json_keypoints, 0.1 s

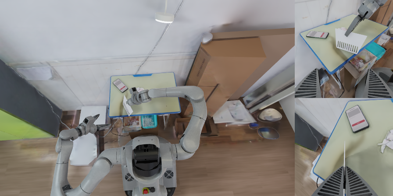R 486 147 98, 29 47 -83, 39 -85 -35, 1. L 319 324 150, 55 -50 -67, -67 -74 0, 119. Camera -139 -15 1327, 47 -1 -88, -6 -100 -2
{"right": {"points": [451.1, 90.6, 197.9, 481.6, 156.1, 101.5, 490.0, 137.9, 94.1]}, "left": {"points": [252.9, 384.2, 230.7, 272.5, 272.9, 150.3, 365.8, 376.1, 150.5]}}

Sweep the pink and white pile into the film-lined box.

{"right": {"points": [456.2, 73.0, 198.0, 487.9, 135.8, 100.3, 495.8, 118.5, 93.8]}, "left": {"points": [252.8, 384.3, 230.6, 272.4, 272.9, 150.2, 365.7, 376.1, 150.5]}}
